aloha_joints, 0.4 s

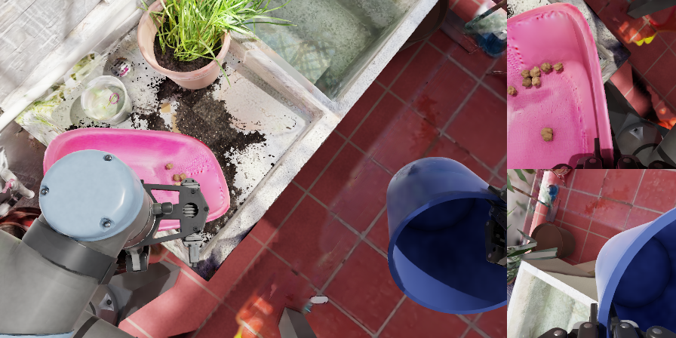R joints -67 -70 -101 -73 79 110, 482 -294 433, 46 0 -89, -89 -1 -46, 12. L joints -96 -65 -105 -108 95 57, 259 167 339, -14 9 -99, -89 -45 8, 10. Camera 319 1 960, 15 6 -99, 36 -93 0
[-1.675, -1.143, -1.825, -1.890, 1.653, 1.000, 0.11, -1.163, -1.219, -1.761, -1.281, 1.386, 1.924, 0.13]

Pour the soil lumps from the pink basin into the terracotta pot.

[-1.578, -1.534, -1.420, -2.004, 1.943, 1.347, 0.00, -1.163, -1.219, -1.761, -1.281, 1.386, 1.924, 0.00]
